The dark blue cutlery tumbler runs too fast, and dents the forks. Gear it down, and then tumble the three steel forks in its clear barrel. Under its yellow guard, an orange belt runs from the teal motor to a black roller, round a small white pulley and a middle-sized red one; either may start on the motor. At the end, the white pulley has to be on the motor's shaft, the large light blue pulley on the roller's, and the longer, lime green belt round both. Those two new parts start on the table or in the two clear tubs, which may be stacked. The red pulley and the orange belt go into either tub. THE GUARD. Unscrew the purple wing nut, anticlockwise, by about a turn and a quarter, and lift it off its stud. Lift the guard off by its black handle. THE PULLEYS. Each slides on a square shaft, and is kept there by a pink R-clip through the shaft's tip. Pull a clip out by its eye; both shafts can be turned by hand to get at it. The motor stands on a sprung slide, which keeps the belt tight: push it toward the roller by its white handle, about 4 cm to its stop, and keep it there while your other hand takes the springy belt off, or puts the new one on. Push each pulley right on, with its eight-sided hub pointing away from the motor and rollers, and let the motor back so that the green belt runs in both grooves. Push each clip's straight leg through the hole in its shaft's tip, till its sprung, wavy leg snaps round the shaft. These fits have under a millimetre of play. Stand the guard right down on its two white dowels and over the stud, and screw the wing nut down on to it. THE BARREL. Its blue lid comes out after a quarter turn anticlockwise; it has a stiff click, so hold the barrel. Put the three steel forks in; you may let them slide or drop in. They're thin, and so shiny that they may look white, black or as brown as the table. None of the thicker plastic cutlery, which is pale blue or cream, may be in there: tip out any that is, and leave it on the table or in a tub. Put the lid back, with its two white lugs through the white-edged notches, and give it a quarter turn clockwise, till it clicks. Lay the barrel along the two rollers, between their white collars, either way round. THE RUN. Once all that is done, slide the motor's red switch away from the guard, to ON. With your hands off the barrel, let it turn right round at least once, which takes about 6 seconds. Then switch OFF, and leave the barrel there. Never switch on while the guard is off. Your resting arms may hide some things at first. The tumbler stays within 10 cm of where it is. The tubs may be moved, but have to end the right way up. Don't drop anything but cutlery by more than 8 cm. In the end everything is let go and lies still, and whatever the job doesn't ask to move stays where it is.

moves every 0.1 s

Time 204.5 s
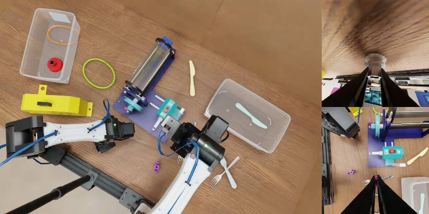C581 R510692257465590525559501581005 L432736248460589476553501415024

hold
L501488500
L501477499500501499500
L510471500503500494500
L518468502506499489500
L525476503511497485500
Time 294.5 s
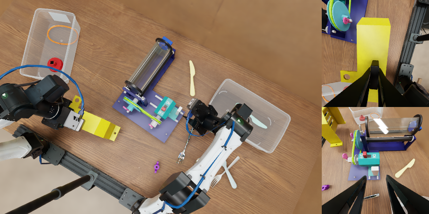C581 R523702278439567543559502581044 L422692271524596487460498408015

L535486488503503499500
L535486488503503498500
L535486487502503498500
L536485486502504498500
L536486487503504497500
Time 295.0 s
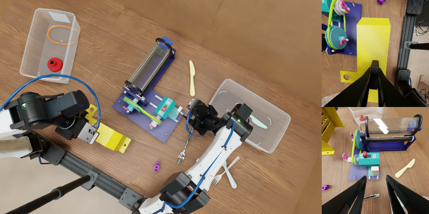C581 R523702278439567543559502581044 L435690262522596484450497413015

L538487489503504497500
L541488491503503497500
L540489493502503497500
L541493500502502497500
L544494506503501497500
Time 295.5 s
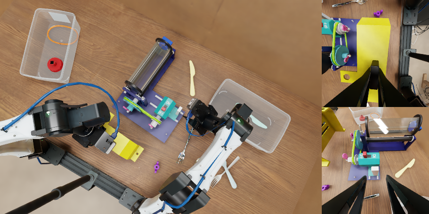C581 R523702278439567543559502581044 L450689257521596482443497418015

L543496509503500497500
L542497515503499497500
L541498521503498497500
L539497523503498497500
L530497522503499498500
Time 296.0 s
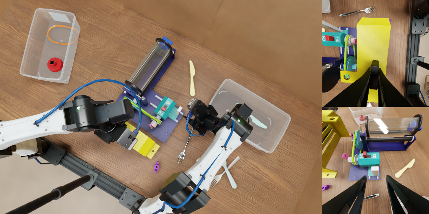C581 R523702278439567543559502581044 L466692259522596482443497418015

L523495523502499498500
L517493525502499498500
L516493525503499497500
L515493525502500497500
L515493524502500498500
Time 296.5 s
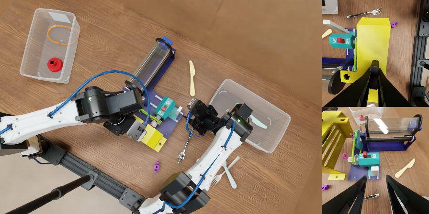C581 R523702278439567543559502581044 L472692266522596483444498417015

L515494525
L514495523
L510495519501501497500
L509495516501501497500
L508495514
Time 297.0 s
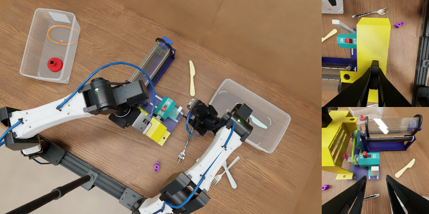C581 R523702278439567543559502581044 L476692271522596484444499417015

L509497514
L506497513
L504499510
L503501508
L503502507
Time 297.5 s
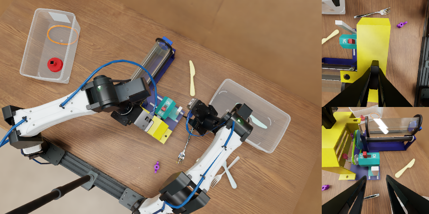C581 R523702278439567543559502581044 L477693273523596484444500417015

L502502506
L499502506
L500500506
L500500506
L500500506
L500500506
L500500505
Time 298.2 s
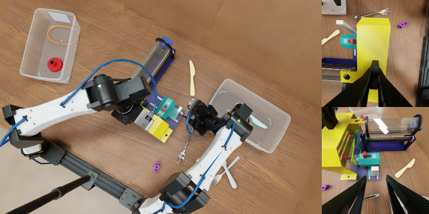C581 R523702278439567543559502581044 L477693274524596484444500417015

L500500503
hold
hold
hold
L502503499502500501500
L504507498504500501500
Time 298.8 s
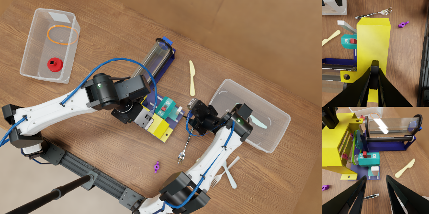C581 R523702278439567543559502581044 L478693275525596484444501417015

L503507498504500501500
L499510499503499503500
L498510498503500503500
L499509498503500502500
L499509497502500502500
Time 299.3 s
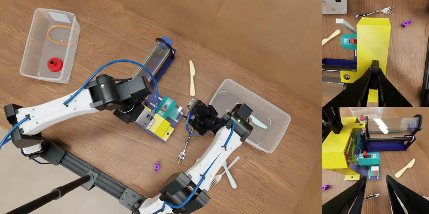C581 R523702278439567543559502581044 L479697276524596485444501417015

L498508497
L499507497
L498504497
L498500497
L498499497
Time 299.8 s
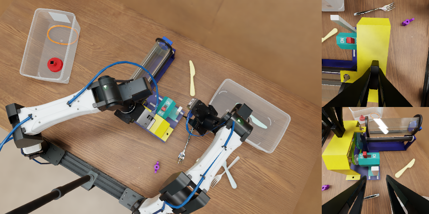C581 R523702278439567543559502581044 L478699275524596485444501417015

L499498498
L499497498
L499497498
L499497498
L499497498
L499497499
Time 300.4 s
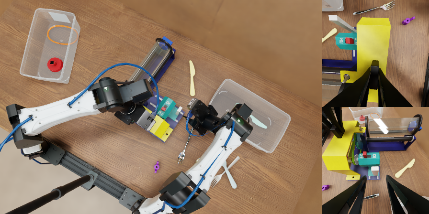C581 R523702278439567543559502581044 L479700275523596486443501418015

L499497500
L499496500
L499496499
L499496499
L499497498500499499500
L498499498
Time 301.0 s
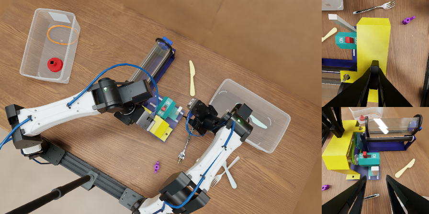C581 R523702278439567543559502581044 L478699275523597487443502418015

hold
hold
hold
L502499500
hold
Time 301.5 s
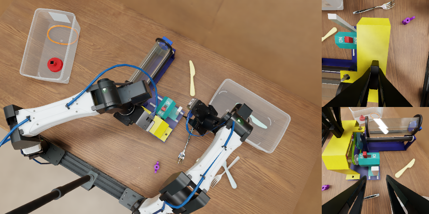C581 R523702278439567543559502581044 L478699274523596487444502417015

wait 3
L501501501
L500503501
L500506500
L499507500
L499507501500499500500
L498507503
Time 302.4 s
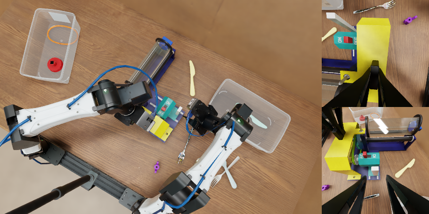C581 R523702278439567543559502581044 L478701275524596487444503417015

L499507502
L499507502
L500509502
L500510503
L500509503
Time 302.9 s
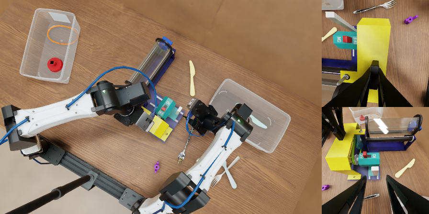C581 R523702278439567543559502581044 L478702274525596488444504417015

L500509503
L500509503
L500509503
L500510503
L500509502
L501509501
L501509500
L502507499
L503505498
L503503498
L504502500
L504503500
L504504500
L504506500
L504508500
L503510501
L502512502
L502512502
L502510502
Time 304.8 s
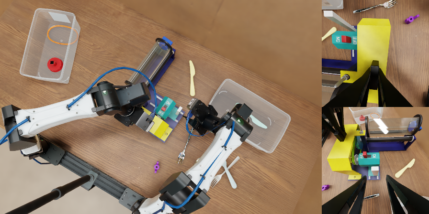C581 R523702278439567543559502581044 L478703274525596488444504417015

L502508501
L502508501
L502508501
L502508501
L502507500
L501505500
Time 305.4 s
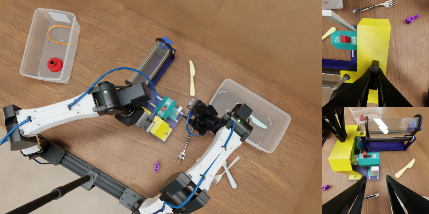C581 R523702278439567543559502581044 L478704274525596488444504417015

L501505500
L501505500
L501505500
L501502500
L500501499
L500500499500500501530
L500500500500500501530
L500498500500500500515
L499498500
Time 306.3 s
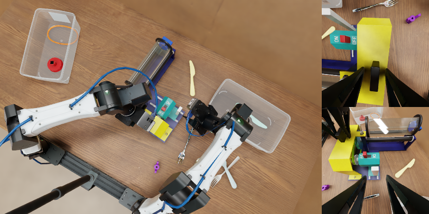C581 R523702278439567543559502581044 L478705275525596488445504417044

L499498500
L499498500
L500489499
L500481497
R493500487495505497505 L501473498
R485499475490510494505 L503468499
R486496476490510495500 L503475499
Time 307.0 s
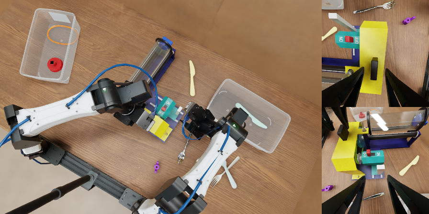C581 R520703274442570542562505578048 L478698275523596487444502417044

R486491473488512493500 L503475501501499498540
R485498469486514493500 L501472503500497499540
R488502473487512495500 L502475503500497498527
R488504472487513494500 L504482512501490496509
R487508468486514493500 L504490519500484496500
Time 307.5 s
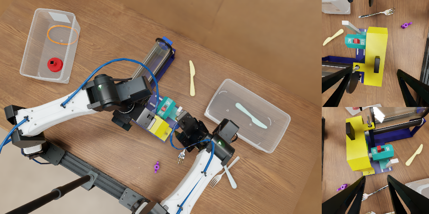C581 R514702263454579540573509568048 L479692276525596488448503415092

R488508473488512495500 L502494518500485497500
R489508473489512494500 L502494523501482496500
R488514470488512493500 L503495526501479496500
R489513475489510495500 L499496521501483498500
R490513475490510494500 L496497522500481499500
